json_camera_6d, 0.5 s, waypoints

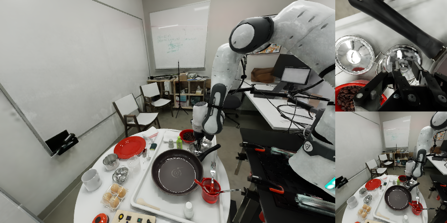R 219 260 833, 9 90 43, -57 40 -72, 33. Camera 694, -8 -89 -45
{"arm": {"position": [0.219, 0.260, 0.833], "rotation": [0.816, 0.185, -0.548, -0.572, 0.401, -0.716], "gripper": 0.033}}

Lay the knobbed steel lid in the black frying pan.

{"arm": {"position": [0.217, 0.259, 0.837], "rotation": [0.819, 0.201, -0.538, -0.568, 0.415, -0.711], "gripper": 0.000}}
